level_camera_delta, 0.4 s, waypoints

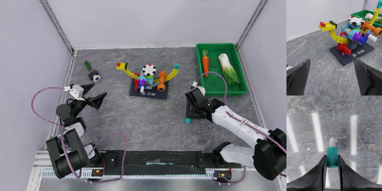R 201 876 362, -7 89 45, 99 12 -8, 18. L -249 744 448, 63 -14 76, 77 -1 -64, 80. Camera 948, -4 88 48, 100 4 0

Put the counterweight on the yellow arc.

R470463547533525527485 L500500500500500500501
